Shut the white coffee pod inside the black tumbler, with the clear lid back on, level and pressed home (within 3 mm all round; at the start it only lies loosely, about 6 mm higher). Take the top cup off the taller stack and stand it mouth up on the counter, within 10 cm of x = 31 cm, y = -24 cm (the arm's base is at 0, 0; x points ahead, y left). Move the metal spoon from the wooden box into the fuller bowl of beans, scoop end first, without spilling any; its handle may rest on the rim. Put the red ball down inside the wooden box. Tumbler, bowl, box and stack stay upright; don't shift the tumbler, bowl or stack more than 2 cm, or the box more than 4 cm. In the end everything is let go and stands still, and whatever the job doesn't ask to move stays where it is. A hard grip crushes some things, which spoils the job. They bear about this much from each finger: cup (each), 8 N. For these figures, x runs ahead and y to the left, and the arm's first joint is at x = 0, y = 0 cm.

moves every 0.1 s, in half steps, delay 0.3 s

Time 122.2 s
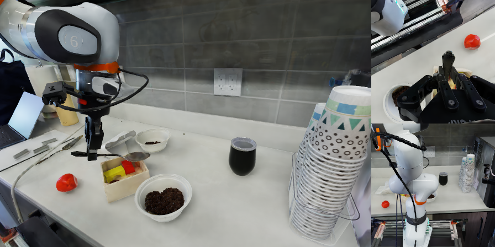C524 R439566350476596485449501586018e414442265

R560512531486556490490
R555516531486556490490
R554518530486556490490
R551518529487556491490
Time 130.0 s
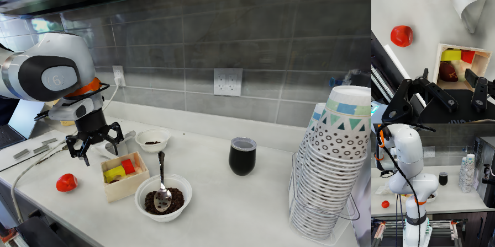C524 R435581364499600505580498559076e414441273

R427522504506458506500
R418526505505452508500
R413528505505452508500
R434524508504464507500
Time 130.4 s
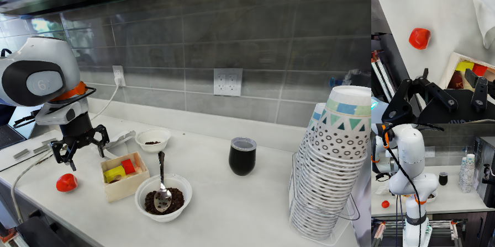C524 R425582363497600505567498574076e414441272

R444524509504468507500
R451522512504470507500
R452520514505472508500
R455518514504476510500
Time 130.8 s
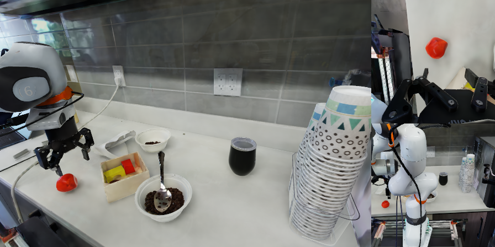C524 R414585361493600504549500587076e416441273

R460516516503480508500
R467516519504484507500e501500542
R469516522504486507500
R471516521504486507500
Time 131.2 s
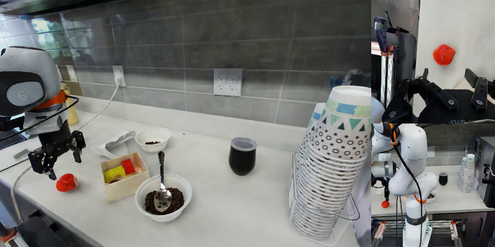C524 R409586360491600503536500593076e417441275

R473516522504488507500
R476516522504488507500
R478514521503492505500
R482512521503496505500
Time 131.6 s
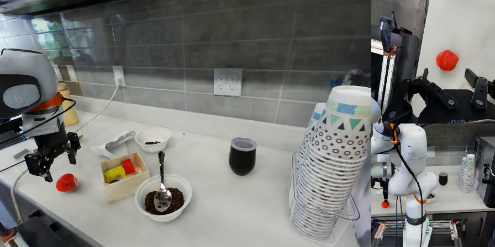C524 R405588360489599503528500596076e417441276

R484510520
R487508520
R487506520
R487506520
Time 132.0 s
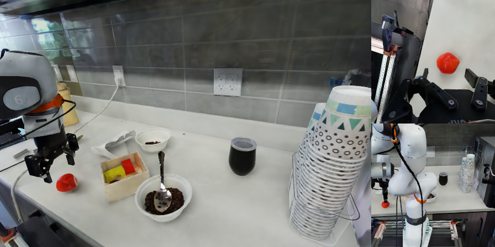C524 R404588360488599502523501597076e417440278

R489506516
R493506511
R497504507
R502502503
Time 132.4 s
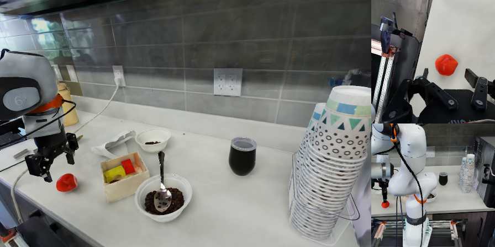C524 R403589361487599503523500597076e417440280

R504500502
R504498500
R503498498
hold
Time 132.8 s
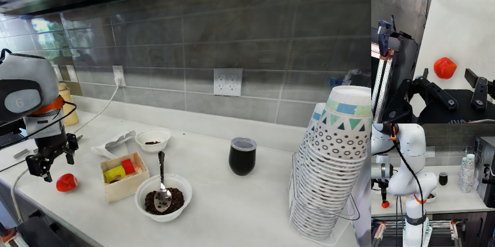C524 R402590363486599503523500597076e418440282

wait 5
R504516500
R506532501
R507544500
R504544500
R502544499
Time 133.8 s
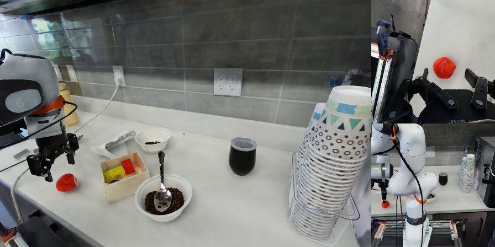C524 R402590363486599504524499597076e418440283

R500540500
R497536502
R495532503
R495530503
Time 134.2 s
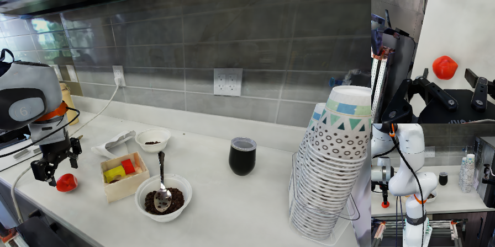C524 R403594363487599504524499597076e419441289

R493530504
R493528504
R494522506
R494516506
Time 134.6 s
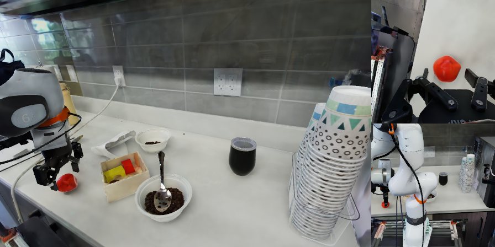C524 R404598362487599504524499597076e420441294

R494512506498498501460
R495508508498498501460
R495508508498498501460
R496508505498498501460
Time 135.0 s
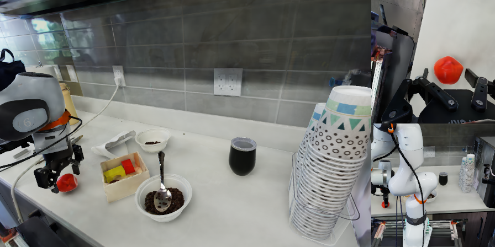C524 R404600362487599504524499597074e421442297

R496510500498498501460
R496508500498498501460
R496508500498498501460
R496506500498498501460
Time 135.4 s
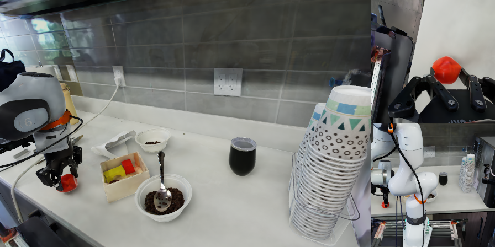C524 R404600363487599504525499597052e421442298

R496504500
R496504500
R496504500
R496504500
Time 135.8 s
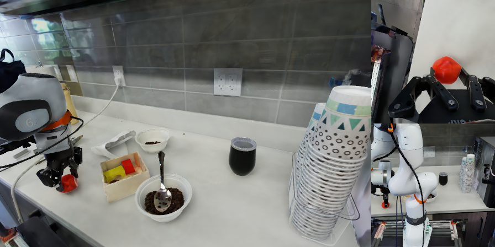C524 R404601363486599504524499597052e422442299

R496504500
R496504500
R496504500
R496504500
R496504500
R496504500
R496504500
R496504500
R496504500
R496504500
R496504500
R496504500
R496504500
R500486500497498499490
R504468500
R532436499497488495490
R561406495497482492490
R597382493500470488490
R621366490500464486490
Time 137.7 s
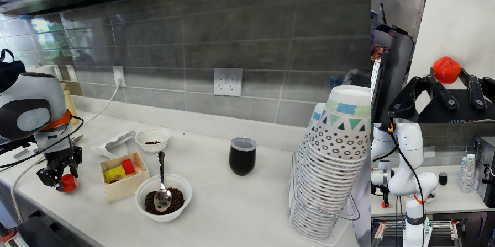C524 R403600363487599503521500598052e421442297

R595394485502474489490
R585412482502476489490
R578432481502474492490
R586442479499470491490
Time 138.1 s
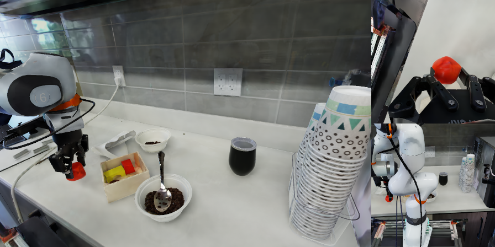C524 R415588365490599500507501600052e420440284

R570454480498478494490
R573466485500476496490
R576474492500470496490
R582480495500468496490
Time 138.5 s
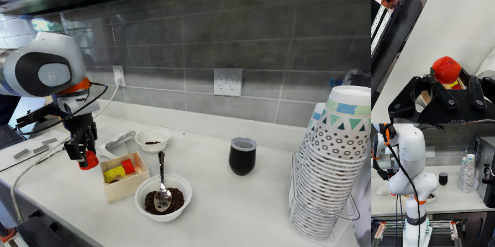C524 R427580365494600500493500600052e418441274

R584488502500466496490
R576496504499468498490
R564502507499470498490
R553504509500476500490
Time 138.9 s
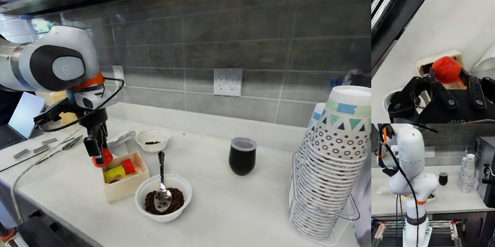C524 R439577364498600500478500598052e418440273

R537502510502484499490
R530502510502486499490
R524500508503486498490
R523500507503488498490
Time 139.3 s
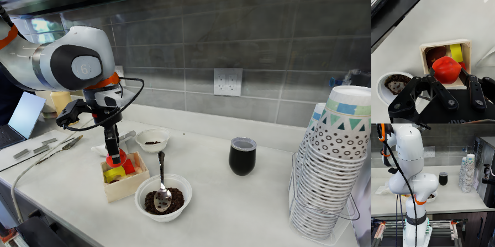C524 R449578365499600499465501594052e421440277

R523498507503490498490
R523498507503490498490
R521498508504490500490
R521498508504490500490
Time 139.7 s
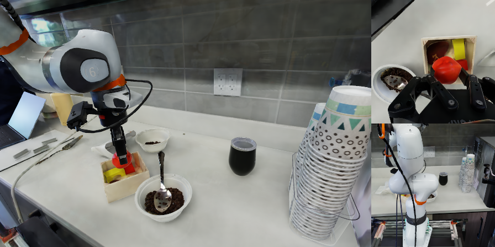C524 R452580366499600499458501591052e423440280

R518496505502494499490
R512494504
R507490503
R504490502
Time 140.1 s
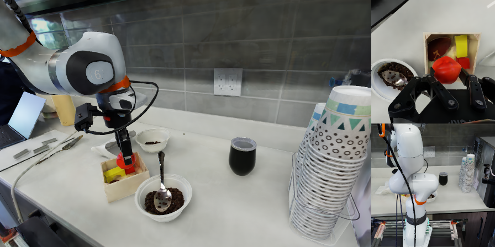C524 R454581366499600499454500589052e425440282

R504488502
R503490501
R502490499
R501492497
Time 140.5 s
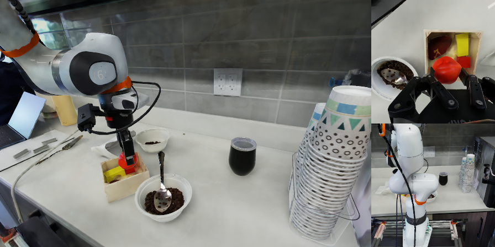C524 R456582367499600499453501588052e425440283

R500492496
R498494497
R497496495
R496500493
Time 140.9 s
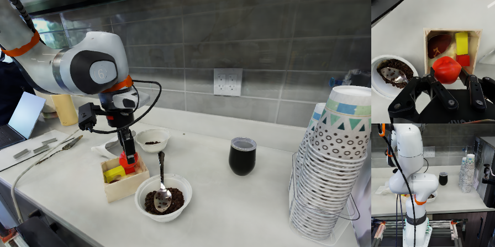C524 R456581367500600500453500588052e425440283

R495502492
R495502492
R496502493
R498500497
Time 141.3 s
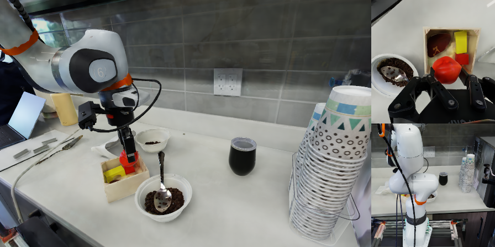C524 R457580367500600500453500588052e425440282

hold
hold
hold
hold
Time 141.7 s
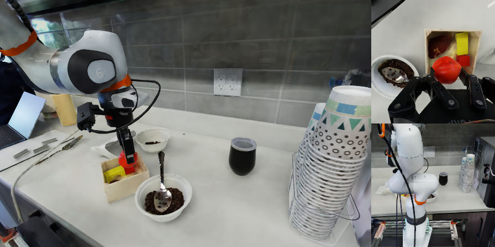C524 R456580367500600500453500588052e425440281

R500518504
R504538507
R504554507
R505562511
R505562511
R506554513
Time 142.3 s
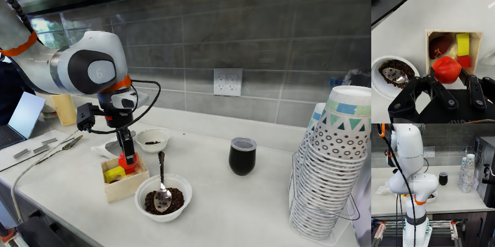C524 R456581366500600499453501588052e425440282

R507546512
R509540514504506500490
R509536514504506500490
R506534513504506500490
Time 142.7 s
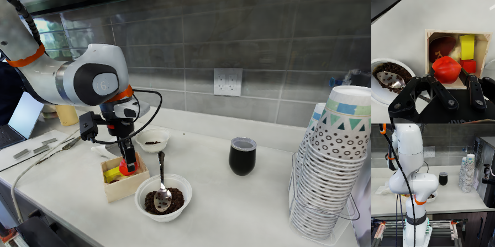C524 R456587366500600498451501587052e428440288

R506534513503506498490
R506532513503506498490
R506528513504506500490
R505522511504506500490
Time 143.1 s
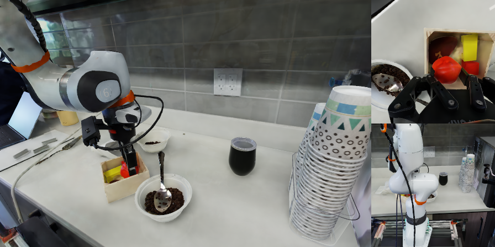C524 R456591366499600499451501587052e430441292

R505518511504506500514
R505514511504506500507
R506512513504506500507
R506512513504506500500
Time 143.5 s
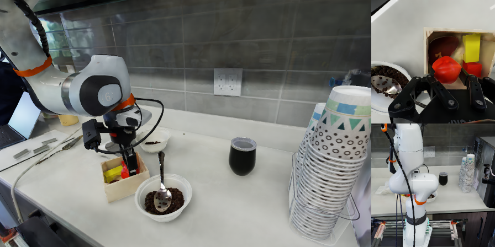C524 R456593366499600498451501587052e432441294

R504512510
R502510506
R498506504
R498502504
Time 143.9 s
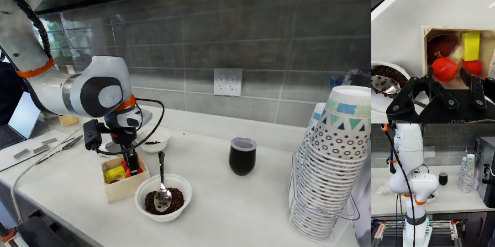C524 R457594367500600500452500588059e432441295

R498498504
R499498503
hold
hold
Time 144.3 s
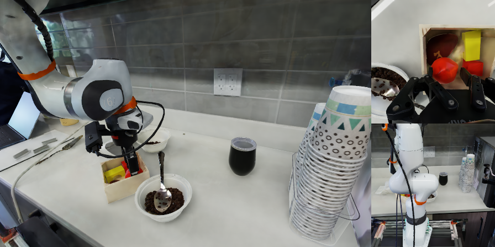C524 R457595367499600500454499589059e433442296

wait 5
R500472500
R500446500
R517420494493502500500
R532402487487504499500
R568392476482510495500
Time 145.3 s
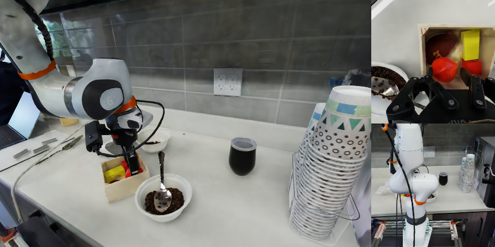C524 R457594368500600501453499588059e433442295

R598392469479514489500
R607408463479514485517
R601426465482514483517
R587440466482514483514
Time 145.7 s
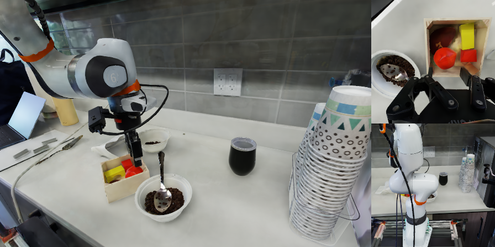C524 R463583368502600495456505590059e429440289

R557458474485510488500
R557460474486512485500
R563460472487512480500
R572456469485514476500
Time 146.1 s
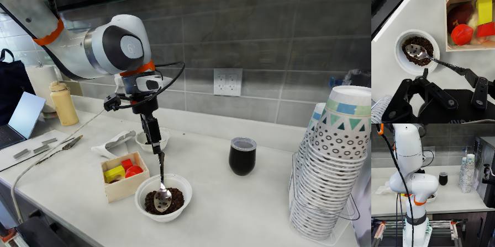C524 R478573364510599487462515591076e427440285

R554464473488510481500
R557464474490512480500
R560462472490512476500
R563462469490514473500
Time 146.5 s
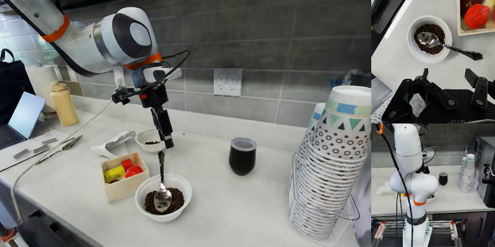C524 R490567361520596480471525592076e428440285

R570460468490514469500
R573458466489516464500
R560464472490514469500
R562466470493514467500
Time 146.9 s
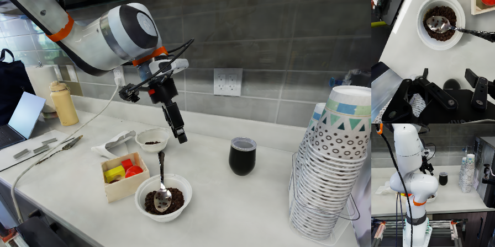C524 R500562357531592475480532593076e428440285

R566466470493514462500
R551474475494512471500
R554474473494512468500
R559472474495514463500
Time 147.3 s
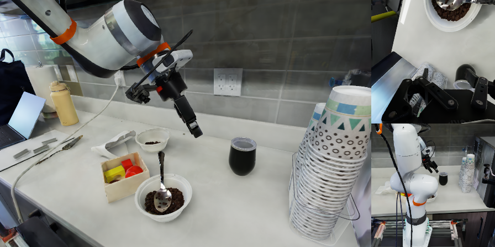C524 R512556353546583470493537593076e428440285

R569468471496516455500
R572468469496516453500
R570470468495516451500
R568470469497516450500
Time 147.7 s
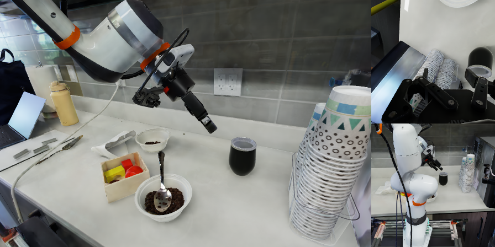C524 R522551349560572465507539592076e428440286

R566472470499514449500
R563474472500512451500
R563474472500512451500
R560474472500512451500
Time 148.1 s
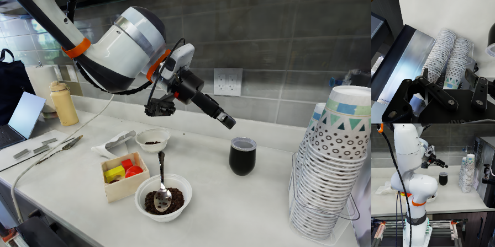C524 R532546345573556460522536591076e431440289

R558474473500512451500
R557476474500510451500
R555476475499510449500
R552478474499508449500
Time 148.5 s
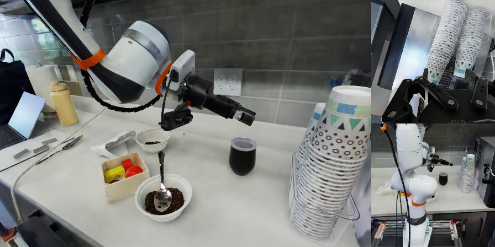C524 R544540339584531456537525589076e436441293

R549478473499508449500
R550478471500508451500
R549476469500508451500
R548474467497508450500
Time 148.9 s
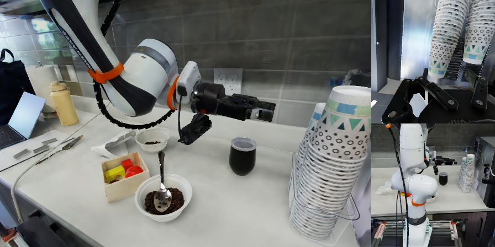C524 R552534335588507453546512588076e444444298

R540486473496506464500
R529498479496506479500
R521502484496506490500
R516498485496506493500
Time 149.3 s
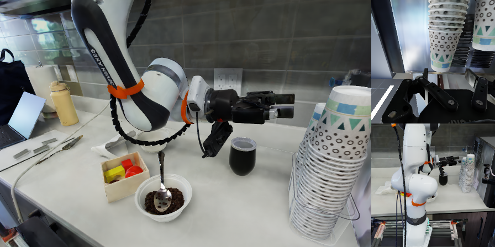C524 R559528331586484451549498587076e453448304

R514496484495504496500
R514498481495504496500
R510502482494504499500
R505502485496506500500
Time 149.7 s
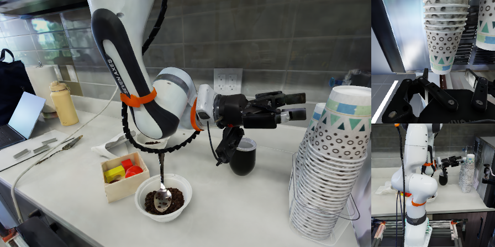C524 R563528330584478451549494587076e458450306

R502504489494506502500
R499504491494504502500
R498504489494504502500
R498504489494504502500
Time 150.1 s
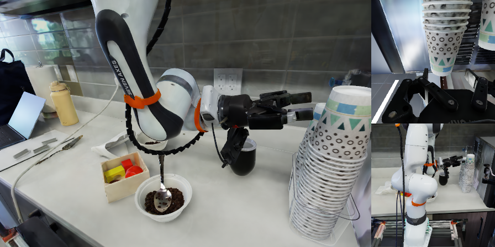C524 R565528329584476451549492587076e459451306

R497502492494504502500
R497502495
R496500500
R497498502
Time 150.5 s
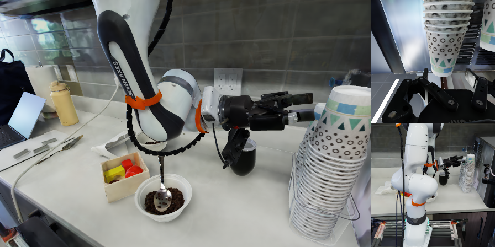C524 R565528328583476450550493586076e459451306

R497498502
R497498502
hold
hold
